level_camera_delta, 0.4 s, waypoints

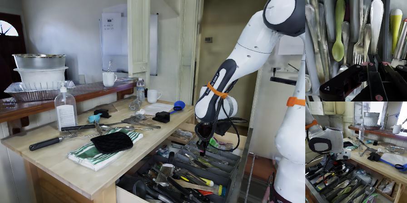R 255 498 810, -1 100 0, -61 0 -79, 8. Camera 430, 0 28 96, 100 -1 0

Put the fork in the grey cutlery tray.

R496570513499499500492
